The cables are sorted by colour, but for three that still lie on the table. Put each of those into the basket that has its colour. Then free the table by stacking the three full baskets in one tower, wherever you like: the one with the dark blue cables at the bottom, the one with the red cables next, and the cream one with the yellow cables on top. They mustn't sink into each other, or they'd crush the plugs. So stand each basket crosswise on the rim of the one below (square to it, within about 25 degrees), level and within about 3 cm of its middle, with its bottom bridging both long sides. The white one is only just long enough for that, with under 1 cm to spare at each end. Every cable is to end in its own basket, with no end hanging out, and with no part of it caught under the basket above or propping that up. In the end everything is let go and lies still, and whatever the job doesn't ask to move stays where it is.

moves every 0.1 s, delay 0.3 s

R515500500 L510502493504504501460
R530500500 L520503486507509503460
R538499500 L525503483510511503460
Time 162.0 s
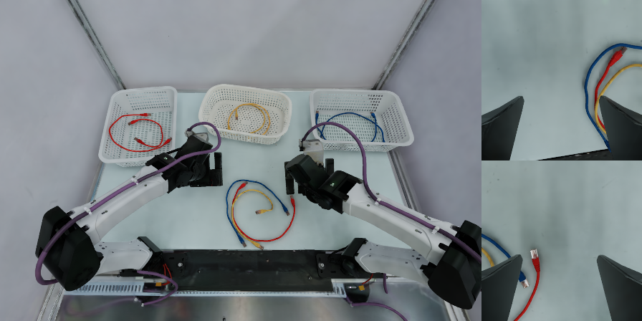C559 R550687341509571569599487500088 L469688343514585551599486495088

R526495502 L529499486514511503478
R508495503502496500500 L527495492517508501483
R498498503501496500500 L525494495517507501493
R497499503501497500500 L517493501514503500500
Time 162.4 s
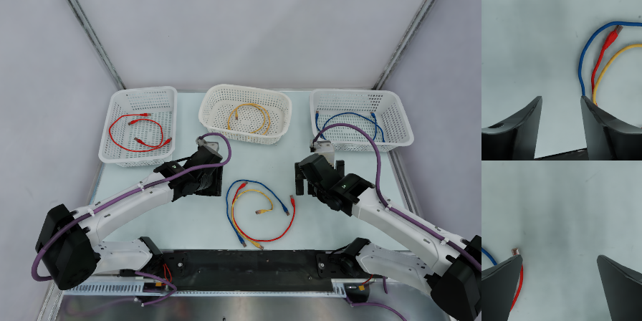C559 R559688340512572568599487497088 L474692336517585550598491482039

R497499504 L513492504513501499500
R497498504 L512492505512501499500
R497498504 L513494502511501499500
R498498504 L513494501510502499500
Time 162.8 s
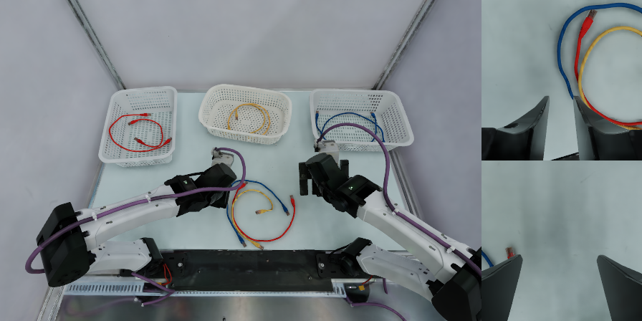C559 R561687340510572568599487499088 L482693331521580556595496470028

R498499503 L511494503509501499500
R499499502 L509495503508500499500
L508496503508500500500
L509498502507501500500
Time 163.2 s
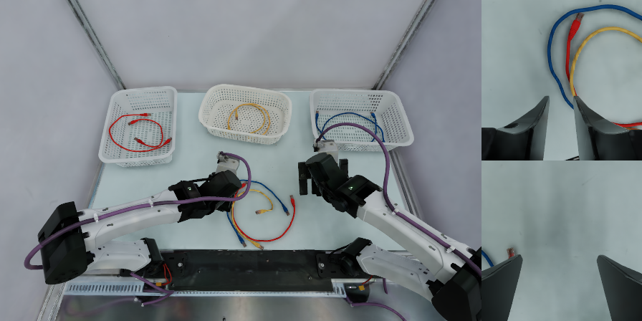C559 R560687340509572569599487500088 L485692329524577559594498465028

L507498503507500500500
L505498505506499500500
L502497506505498500500
L502497507504498500500
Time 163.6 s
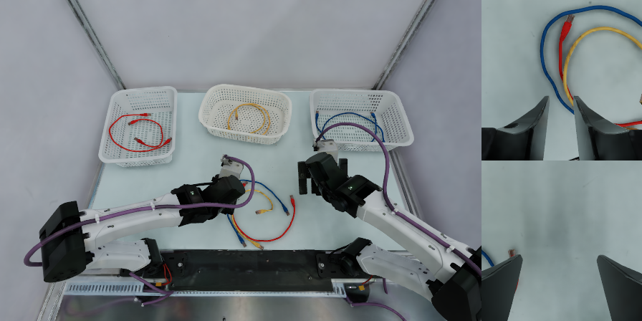C559 R560687341509571569599487500088 L488692328525575561593500462028

L501497506504498499500
L502497506504498499500
L501497506504498499500
L501498504
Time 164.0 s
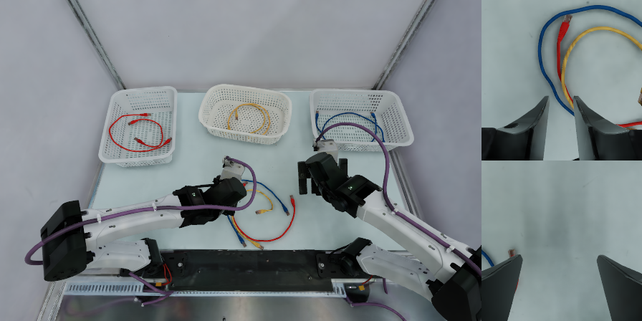C559 R560687341509571569599487500088 L488692328525574562592501462028

hold
hold
hold
hold
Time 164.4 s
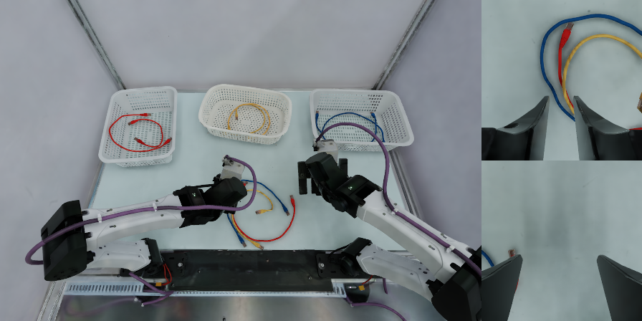C559 R560687341509571569599487500088 L489691330525572565593501463028

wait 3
L503515502499503500500
L505529505499506500500
L507540507499509500500
L511541509499508499500
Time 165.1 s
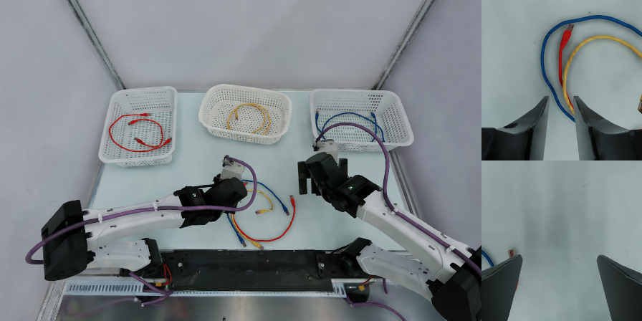C559 R560687341509571569599487500088 L489692330525571566593501463028

L515537512500506496500
L517522510501505494500
L515509508502504493500
L513497506501503493500
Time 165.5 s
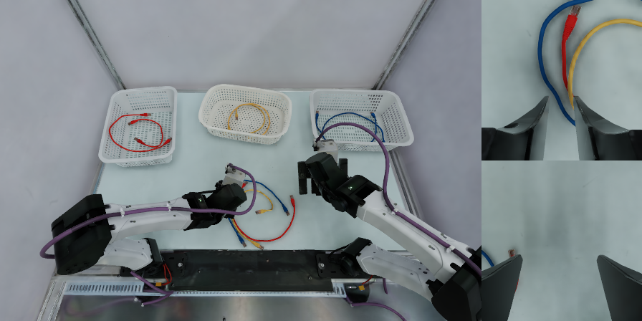C559 R560687341509571569599487500088 L487706330524574563591506459028

L508498503500502496500
L505499501499502498500
L503500500
L503500500
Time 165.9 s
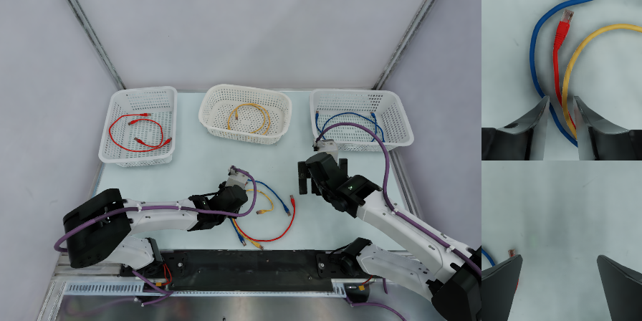C559 R560687341509571569599487500088 L490710332528571564590503458028

L502500500
hold
L502499501499501499473
L501499501500500499473
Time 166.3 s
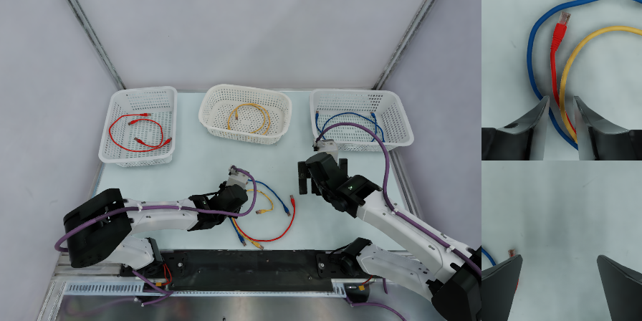C559 R560687341509571569599487500088 L491710332529571564590502457028

L501499501500500499484
hold
hold
hold
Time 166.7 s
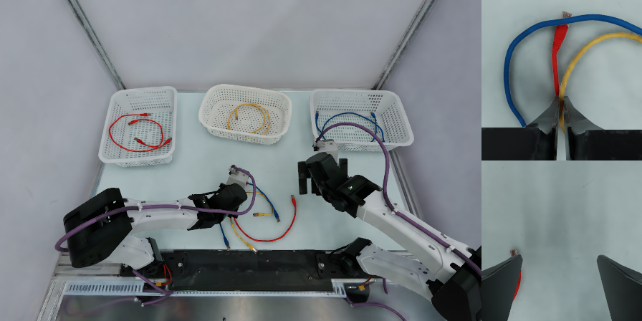C559 R560687341509571569599487500088 L491710332530572563590501456004

L500485500
L500470500
L500450500
L503433502
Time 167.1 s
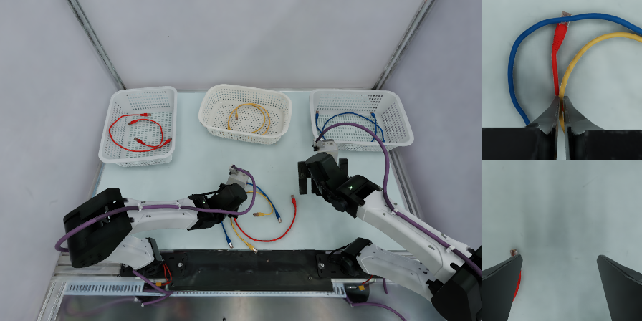C559 R560687341509571569599487500088 L491710332530572563590501456004

L502426501
L497430498
L491456495498500504497
L489478494497500505497
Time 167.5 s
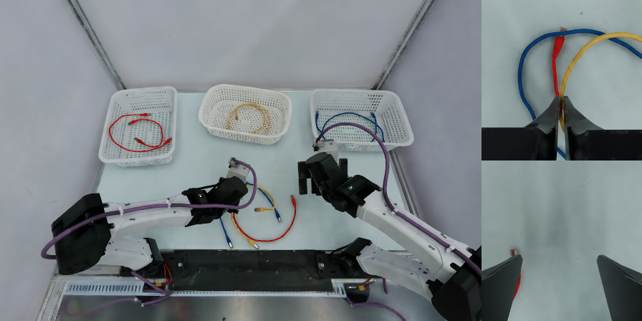C559 R560687341509571569599487500088 L493697333532570564590500456004

L489495494497500505497
L492498495498500504497
L496494498
L499492499
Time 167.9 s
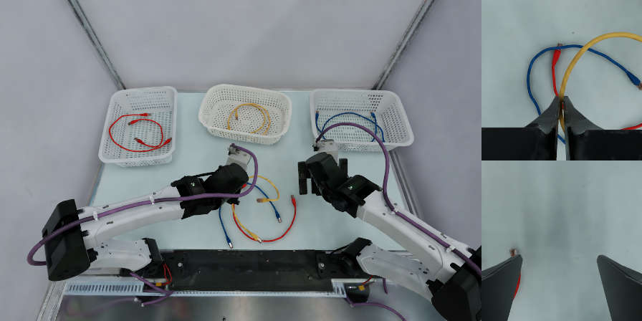C559 R560687341509572569599487500088 L493683333532570564590500456004

L500491500
L502491501
L502493501
L501496500
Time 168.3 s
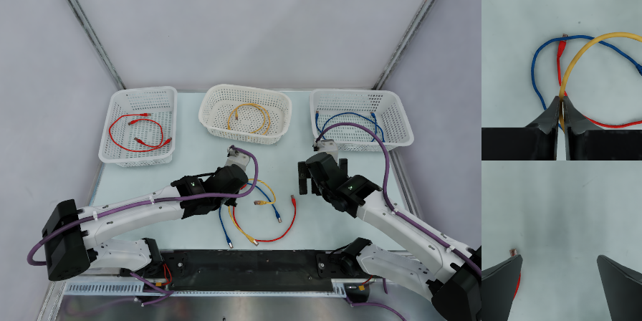C559 R560687341509572569599487500088 L491684332529573562590502456004

L501498500
hold
hold
hold
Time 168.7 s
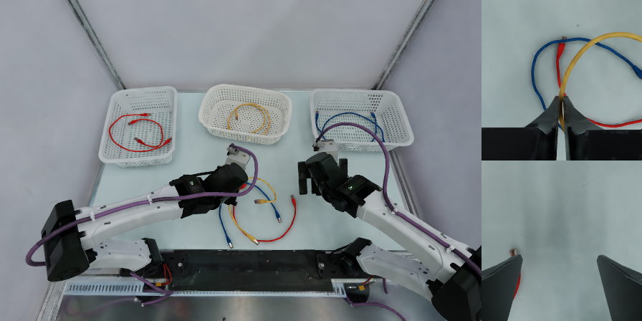C559 R560687341509572569599487500088 L491683333530572563590501456004

L500500515500497500497
L499500531500495500497
L498501540500493500497
R489501501500494501460 L500505545500494500497
R478503502499489502460 L502506544499495500497
R470504502499485502460 L505504544500496499497
R462503504500481503478 L505503546500496499497
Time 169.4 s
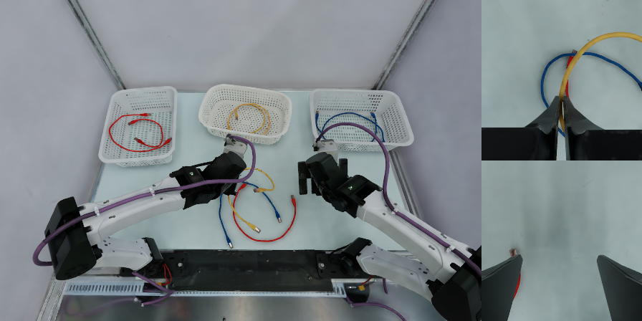C559 R560687341509572569599487500082 L490681341525572565593502462004

R457500506501479505483 L505503546500496499497
R457498507502479506494 L504504545500496499497
R456497508502479506500 L503505547500495499497
R454496508503478507500 L502505547500495499497
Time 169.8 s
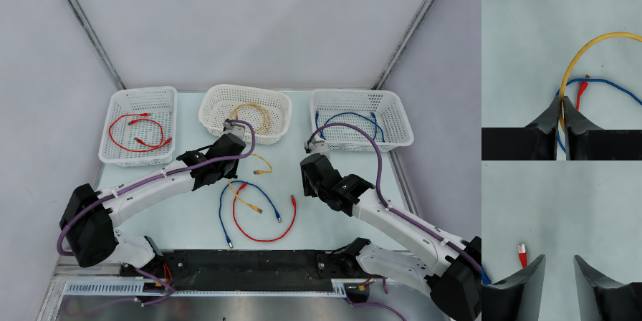C559 R555690340502574567598487511031 L489682354520572566595502469004

R454495508503479507500 L502505546500495499497
R452493509504478507500 L502506547500495499497
R451491509504478508500 L502506546500495499497
R451490509504478508500 L501507545499495500497
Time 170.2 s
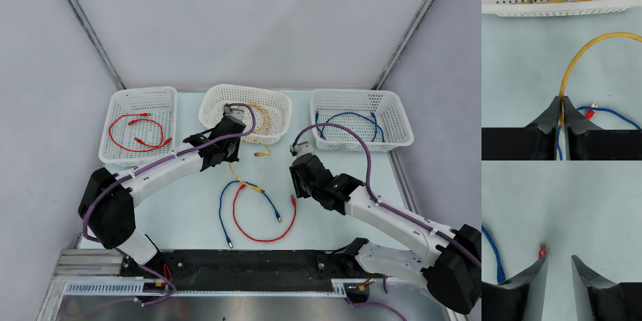C559 R546692341489576564595489528028 L489682369515572568597502477004

R451490509504478508500 L500508545499494500497
R450490508504477508500 L498510544498494501497
R451490507504478508500 L497512541497494501497
R450490507503477509500 L495513541497494501497
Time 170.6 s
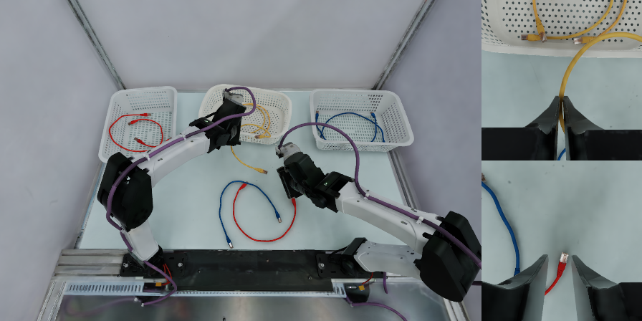C559 R536694342477577559589493545028 L489681384511570570599501484004

R449490506503477509500 L494514542496493501497
R450489506503478509500 L493514540496493501497
R460488504504483508500 L494515541496492502497
R471487503505488507500 L492518540495492502497
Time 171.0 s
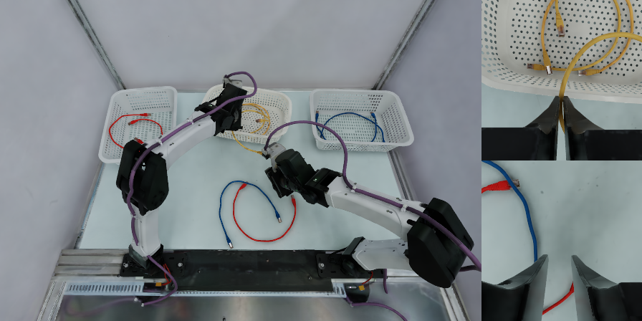C559 R526696343465577553580496559028 L490681398507570571600500490004

R480486503505492507500 L493518529495493502497
R483486503505494506500 L490521528495492502497
R484487503504494506500 L489524527495491503497
R485488503504495505500 L491533529496492502497
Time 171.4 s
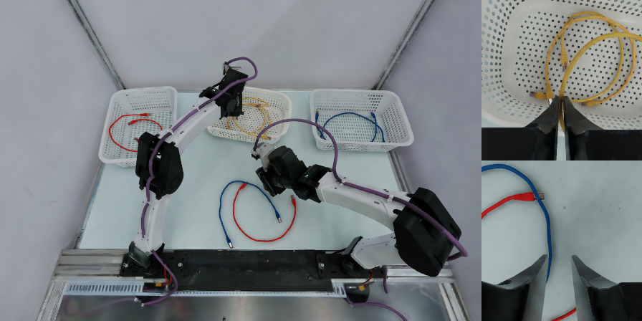C559 R519696344457577547573499569028 L490680413503569572600499496004

R487489503504496505500 L489548525496492503497
R490491502503497504500 L487555515494493503497
R495494501502498502500 L489557509495495503497
R498497501 L493554507498496501497
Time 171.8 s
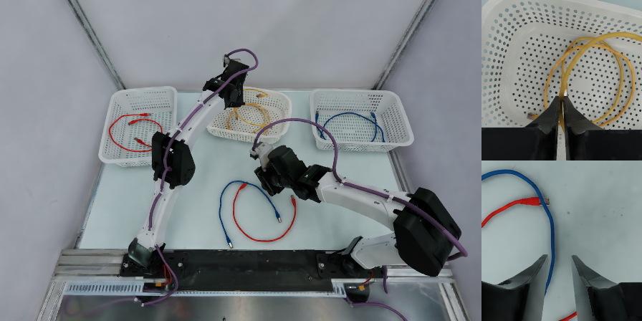C559 R517695344453575547571499571028 L490683423500569573600499501004

R500498500 L495546506500497500497
L496534505501497500497
L497516507503497499497
L497508507503497499497
